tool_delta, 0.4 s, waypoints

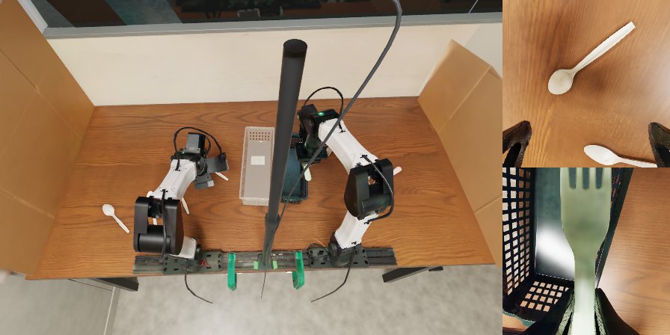R 189 835 513, -5 100 2, 100 5 8, 16. L -189 880 512, 1 91 42, 24 41 -88, 92. Camera 985, -1 86 51, 100 1 0

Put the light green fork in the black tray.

R507441527508497519484 L517464533461501571500
